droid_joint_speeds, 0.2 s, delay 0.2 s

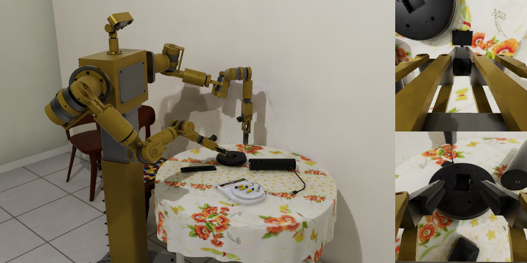R joints -53 100 40 -67 11 45 12, 427 221 61, 45 70 -56, 84 -54 0, 60. L joints 17 56 -24 -81 -73 103 95, 490 378 77, 1 0 -100, -46 89 0, 0. Camera 929 -1620 875, -32 88 -34, 94 34 0

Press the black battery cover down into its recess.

[0.00, 0.00, 0.00, 0.00, 0.00, 0.00, 0.00, 0.32, -0.18, -0.02, -0.08, -0.06, -0.13, 0.22, -0.05, 1.00]
